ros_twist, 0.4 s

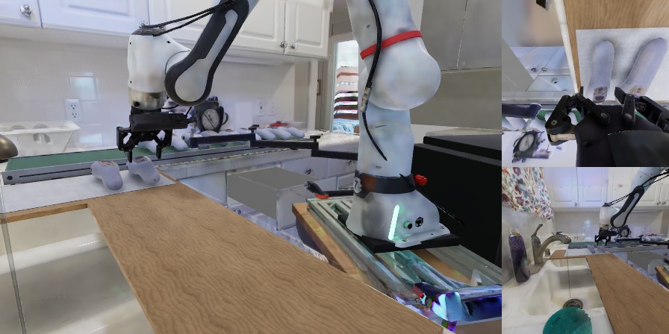R 562 -280 72, 16 -38 -91, 91 42 -1, 76. Camera 400 591 237, -16 -96 -22, -99 17 0

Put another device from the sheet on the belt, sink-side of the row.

twist: {linear: {x: 0.009, y: -0.017, z: -0.071}, angular: {x: 0.00, y: 0.00, z: 0.00}}
gripper: {position: 0.076}
